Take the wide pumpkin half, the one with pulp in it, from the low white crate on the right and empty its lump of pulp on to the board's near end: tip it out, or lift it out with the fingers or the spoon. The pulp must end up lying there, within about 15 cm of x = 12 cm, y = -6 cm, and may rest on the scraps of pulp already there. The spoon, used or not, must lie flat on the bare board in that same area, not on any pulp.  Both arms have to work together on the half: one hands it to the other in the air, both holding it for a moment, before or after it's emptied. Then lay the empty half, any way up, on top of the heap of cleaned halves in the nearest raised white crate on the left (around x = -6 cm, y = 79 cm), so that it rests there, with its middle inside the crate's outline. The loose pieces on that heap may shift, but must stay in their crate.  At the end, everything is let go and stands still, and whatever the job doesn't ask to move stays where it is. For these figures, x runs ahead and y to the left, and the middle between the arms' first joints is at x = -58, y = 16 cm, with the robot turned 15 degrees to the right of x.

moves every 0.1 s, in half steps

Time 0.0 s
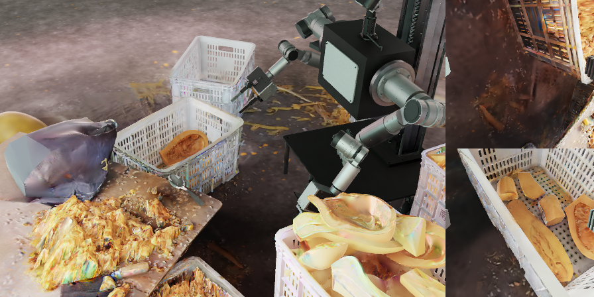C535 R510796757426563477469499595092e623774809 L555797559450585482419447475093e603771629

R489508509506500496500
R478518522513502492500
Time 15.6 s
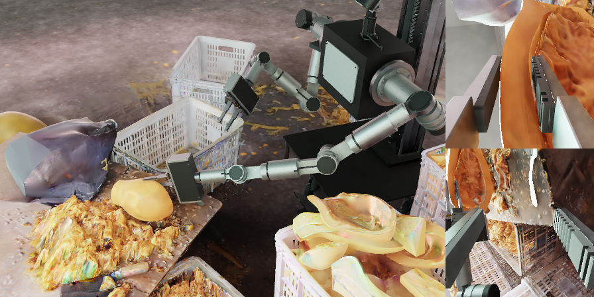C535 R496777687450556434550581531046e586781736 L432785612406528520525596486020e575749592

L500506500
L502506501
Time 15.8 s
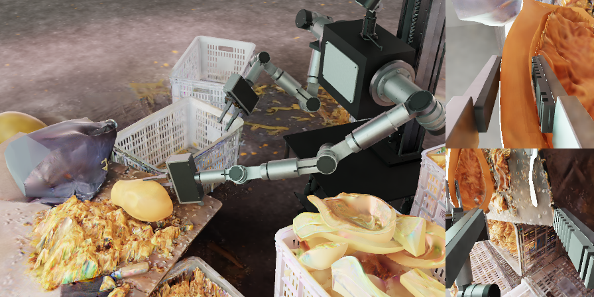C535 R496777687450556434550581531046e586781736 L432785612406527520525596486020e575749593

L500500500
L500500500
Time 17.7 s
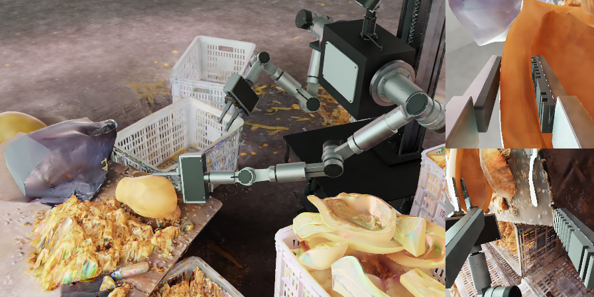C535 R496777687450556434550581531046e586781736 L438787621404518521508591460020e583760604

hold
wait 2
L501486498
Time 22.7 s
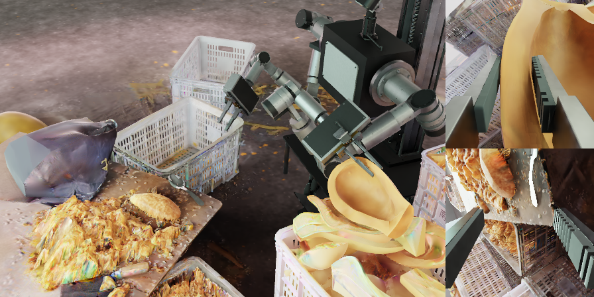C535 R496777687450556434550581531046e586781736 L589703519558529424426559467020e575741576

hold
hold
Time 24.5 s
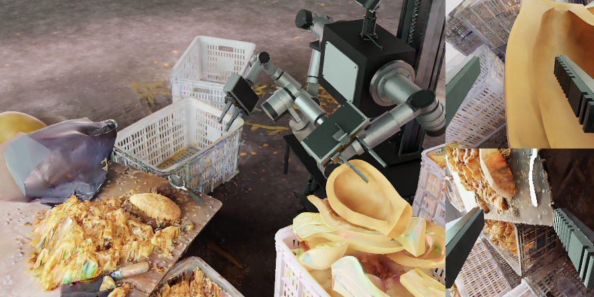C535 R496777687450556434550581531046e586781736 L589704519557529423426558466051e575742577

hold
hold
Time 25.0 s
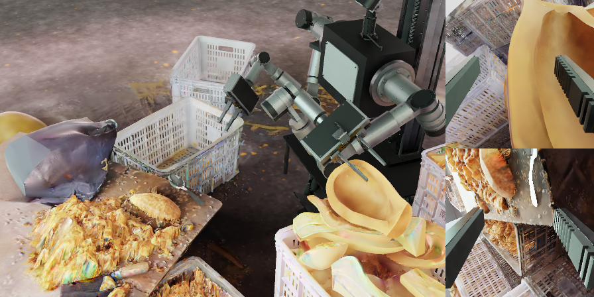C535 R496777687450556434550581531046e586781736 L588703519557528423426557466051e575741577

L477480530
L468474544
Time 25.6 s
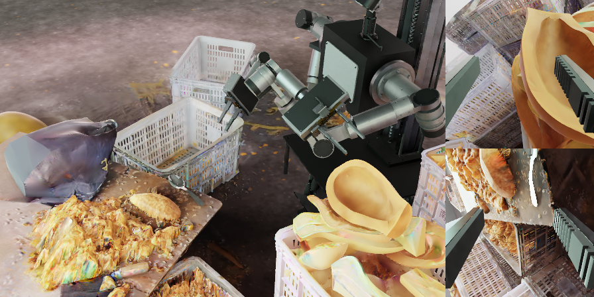C535 R496777687450556434550581531046e586781736 L577693535558528423426558466051e568728588

L477476530e490470549
L485484520
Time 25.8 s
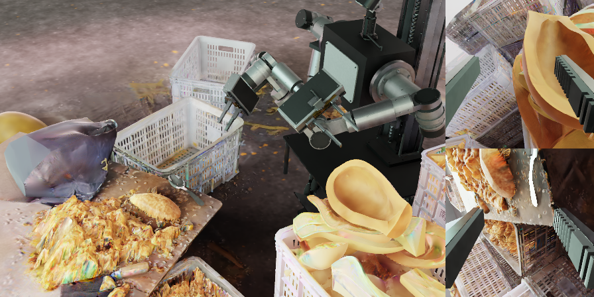C535 R496777687450556434550581531046e586781736 L574690538557528423426557466051e567725593

L492494510
L499498502
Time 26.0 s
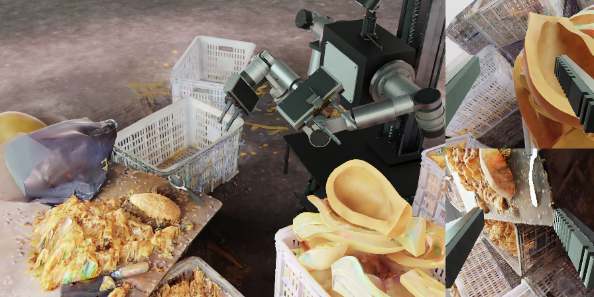C535 R496777687450556434550581531046e586781736 L574690539557528423426557466051e567724593

hold
hold
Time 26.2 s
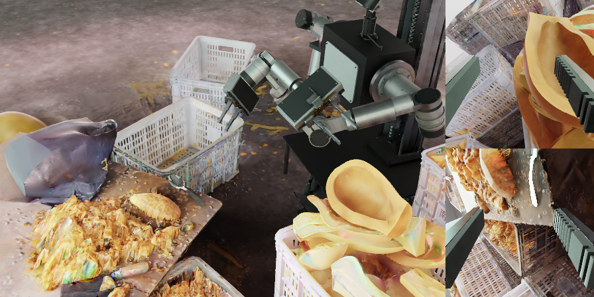C535 R496777687450556434550581531046e586781736 L574690539557528423426557466051e567724593

hold
hold
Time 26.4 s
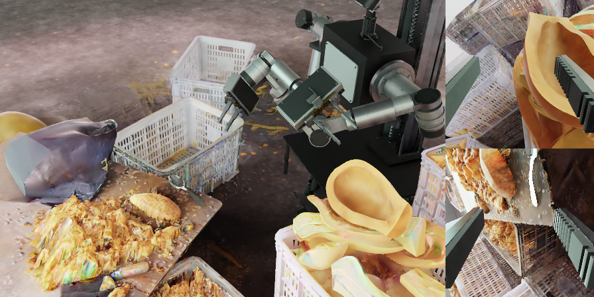C535 R496777687450556434550581531046e586781736 L574690539557528423426557466051e567724593

hold
hold
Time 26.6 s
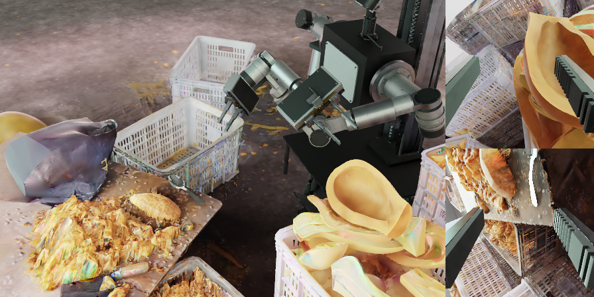C535 R496777687450556434550581531046e586781736 L574690539557528423426557466051e567724593

hold
hold
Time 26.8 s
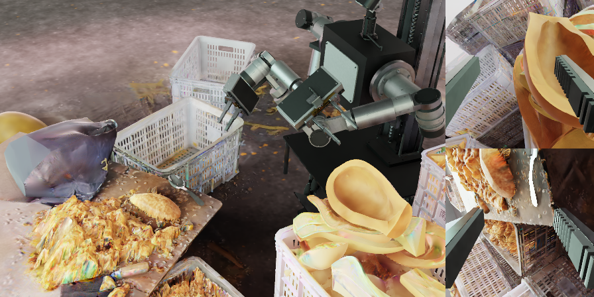C535 R496777687450556434550581531046e586781736 L574690539557528423426557466051e567724593

hold
hold
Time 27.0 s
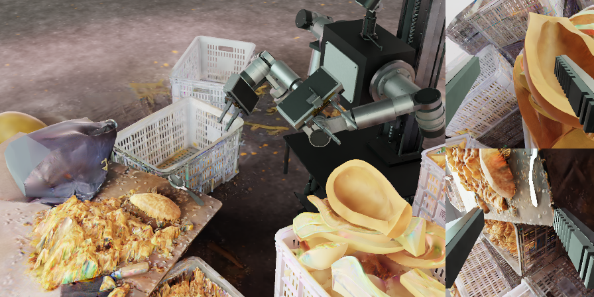C535 R496777687450556434550581531046e586781736 L574690539557528423426557466051e567724593

hold
hold
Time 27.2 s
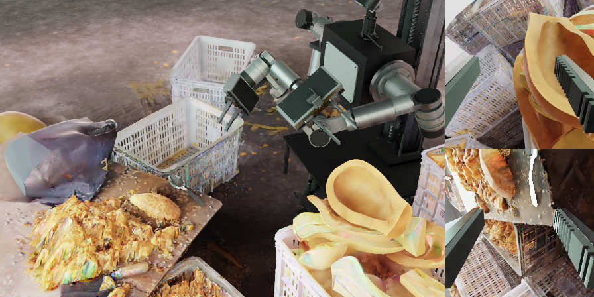C535 R496777687450556434550581531046e586781736 L574690539557528423426557466051e567724593

done
